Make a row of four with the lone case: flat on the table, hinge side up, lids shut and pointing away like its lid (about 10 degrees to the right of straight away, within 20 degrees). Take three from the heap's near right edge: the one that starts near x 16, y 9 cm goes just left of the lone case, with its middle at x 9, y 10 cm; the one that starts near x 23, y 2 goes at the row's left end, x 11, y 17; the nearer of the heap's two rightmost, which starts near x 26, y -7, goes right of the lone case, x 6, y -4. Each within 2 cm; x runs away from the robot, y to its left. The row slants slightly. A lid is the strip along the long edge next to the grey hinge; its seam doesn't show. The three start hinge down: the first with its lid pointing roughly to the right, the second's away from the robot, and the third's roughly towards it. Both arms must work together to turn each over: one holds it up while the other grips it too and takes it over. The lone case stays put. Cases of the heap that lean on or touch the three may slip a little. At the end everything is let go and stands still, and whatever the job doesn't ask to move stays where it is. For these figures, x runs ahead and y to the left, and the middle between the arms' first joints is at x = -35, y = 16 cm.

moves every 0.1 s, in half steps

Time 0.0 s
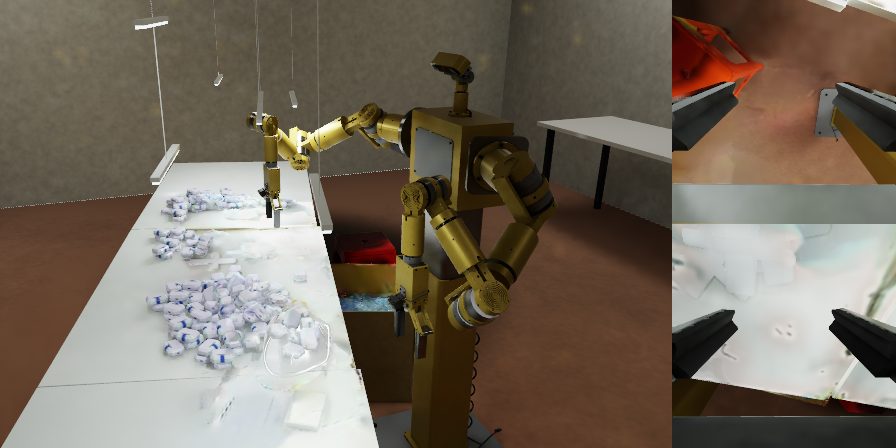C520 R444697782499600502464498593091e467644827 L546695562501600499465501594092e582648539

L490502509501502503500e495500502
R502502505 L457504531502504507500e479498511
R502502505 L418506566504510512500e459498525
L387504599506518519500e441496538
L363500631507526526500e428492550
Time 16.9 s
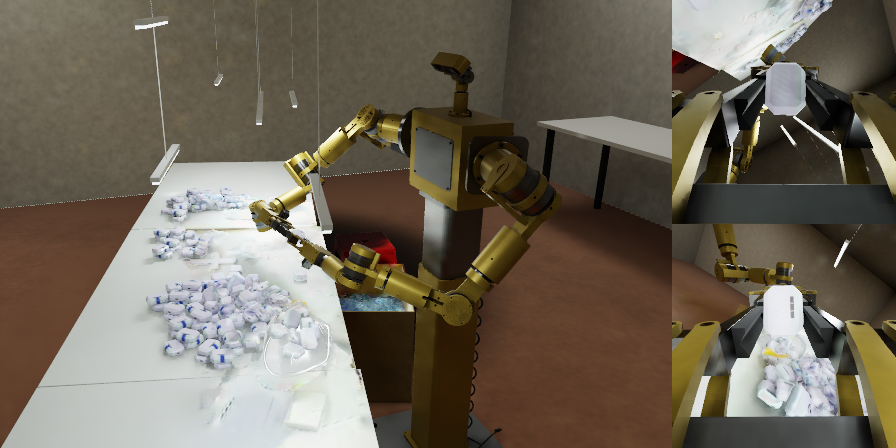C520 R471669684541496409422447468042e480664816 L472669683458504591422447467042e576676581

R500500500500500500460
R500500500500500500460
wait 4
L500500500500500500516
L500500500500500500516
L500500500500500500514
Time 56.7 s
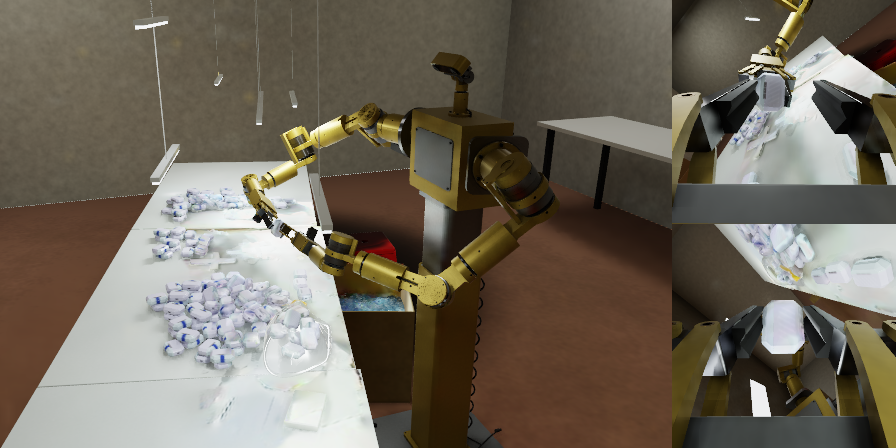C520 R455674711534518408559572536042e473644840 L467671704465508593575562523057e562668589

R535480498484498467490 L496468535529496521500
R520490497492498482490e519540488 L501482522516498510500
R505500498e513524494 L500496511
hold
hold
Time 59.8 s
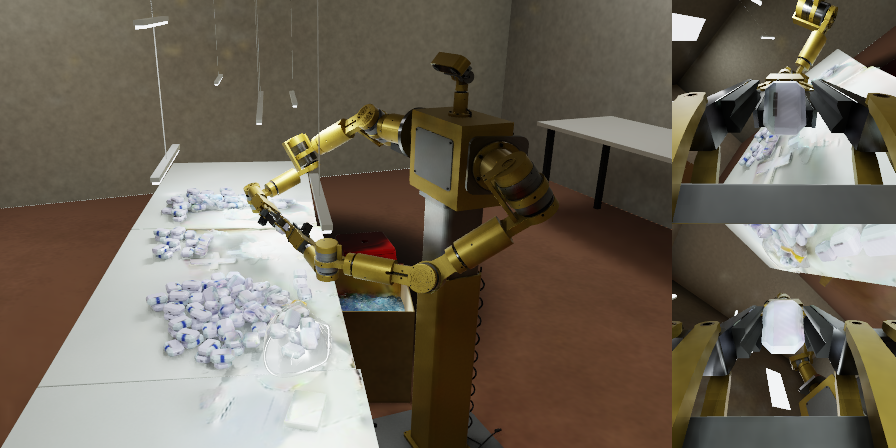C520 R459672710537507407569565532042e476651838 L461667717463493593569565532054e558665603

L498498506
L498498506
L501498504500500500460
L499498502500500500460
L500500500500500500460
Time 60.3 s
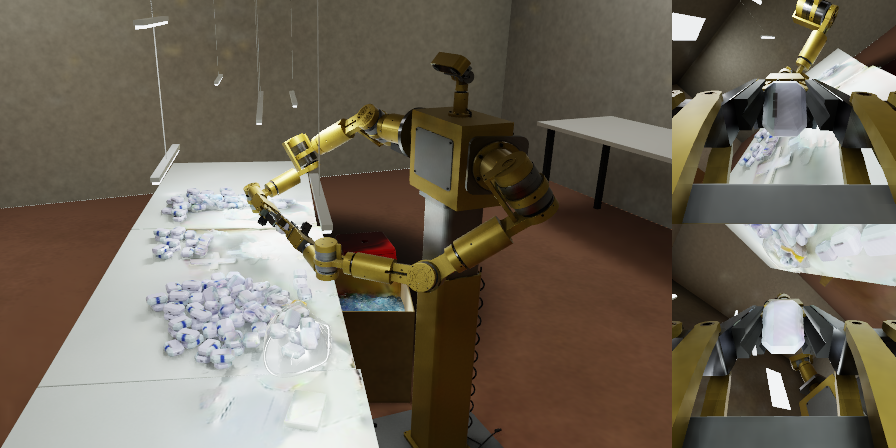C520 R459672710537507407569565532042e476651838 L461666717463493593569565532042e558665604

L500500500500500500460
L502500501500500500460
hold
hold
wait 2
R500500500500500500516
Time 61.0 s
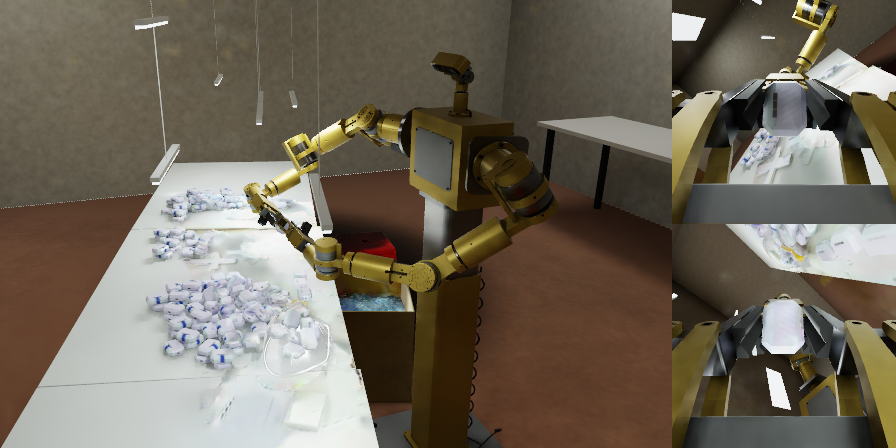C520 R459672710537507407569565532042e476651838 L461666717463493593569565532042e558665604

R502500501500500500516
R502500501500500500514
R500500500500500500505
hold
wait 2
R496498511 L504500489
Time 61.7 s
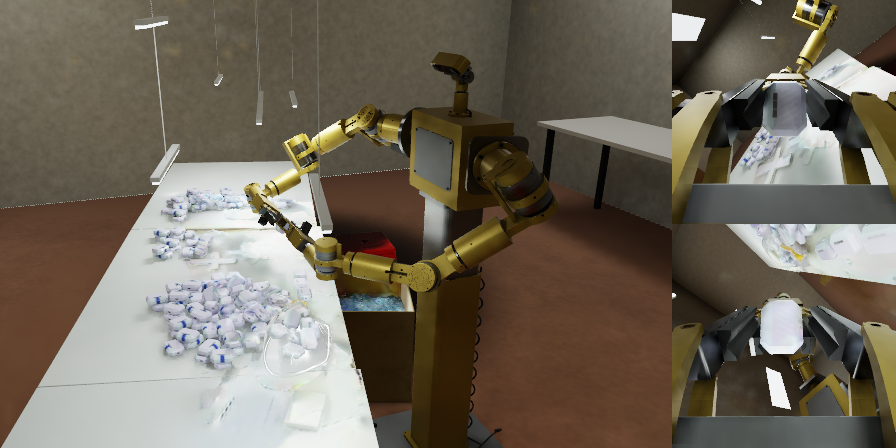C520 R460671710537506407569565532055e476651838 L461666717463493593569565532042e558665603

R490496522 L508500477
R489498519 L506500477
R491498520e509512505 L506502477
R491496524e511514506 L509502476
R490498522 L508502479
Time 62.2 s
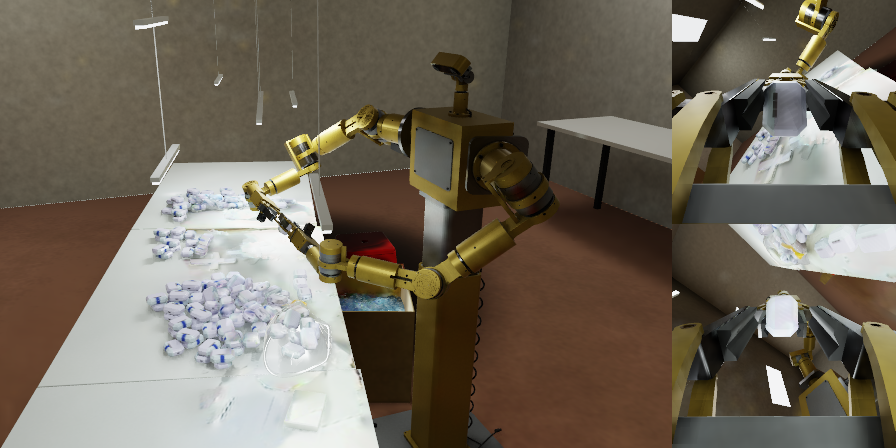C520 R458670716538506408569565532055e477652839 L463665712463492593569565533042e560667598

R495498515 L505512493494500493490
R498496512 L504522506488500487490
R500494513 L505524510486500486490
R502494513e510512508 L505524510486498486490
R501494515e512514509 L505522510487498489490
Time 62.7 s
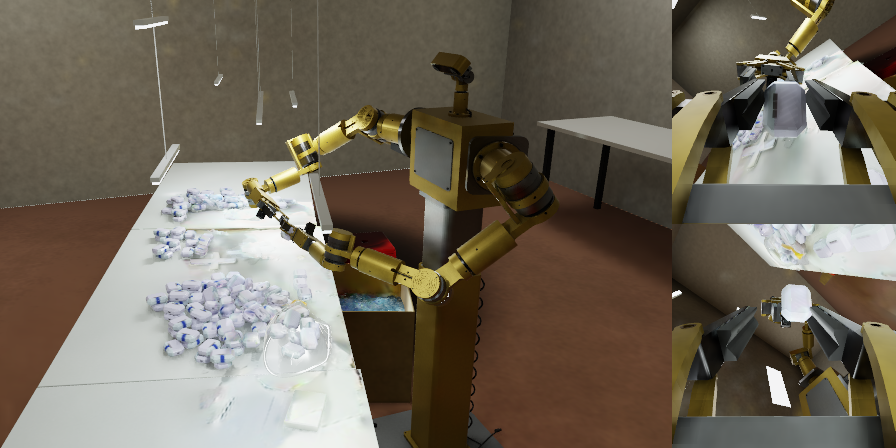C520 R457669719537506407569565532055e478652841 L465671714462507592577557528042e559665592

R499494515 L507524511487500489490
R502496513 L503524510486500486490
R502494513 L503520510485498488490
R502494513 L503520510485498488490
R500496513e508508507 L505522510485498488490
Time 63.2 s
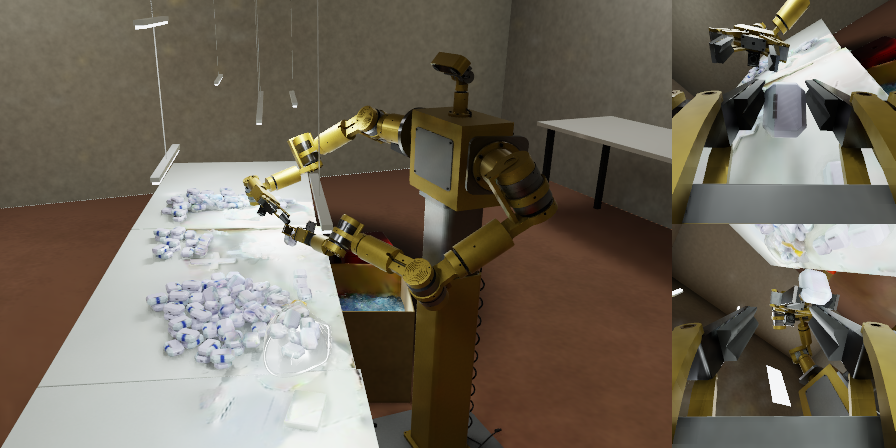C520 R457667723537506407569565532056e479652844 L466678717463523590585548522042e553657588

R500494513e509510505 L500520511487498489490
R500494513 L502520511486498491490
R502496513 L502520511487496489490
R502494513 L504520512485498488490
R502494513 L504520512485498488490e476462514
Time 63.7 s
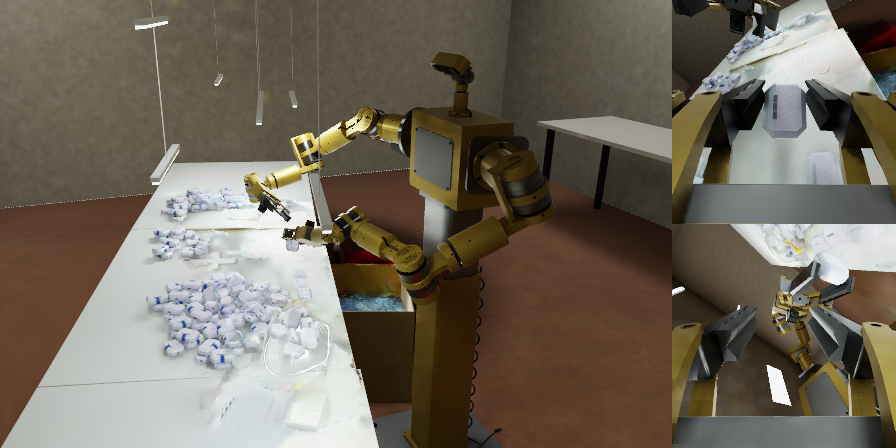C520 R457665726537506407569565532056e480653846 L467685720464539585590539520042e547648589

R501494515 L503518514487496489490
R499494515e509510505 L502518511487496489490
R500494513e509512503 L505518515488496487490
R500494511 L503518516488496487490
R502496513 L503518516487496489490
